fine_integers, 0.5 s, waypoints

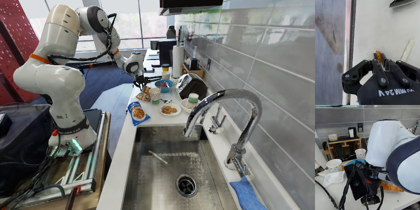R 364 568 183, 3 23 -97, 99 -14 0, 17. Camera 301 -528 715, 15 82 -55, 98 -21 -4
36433,56766,18334,-22480,-19538,-2585,1687

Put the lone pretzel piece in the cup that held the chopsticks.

42047,55297,26747,-20973,-21756,-1877,1563
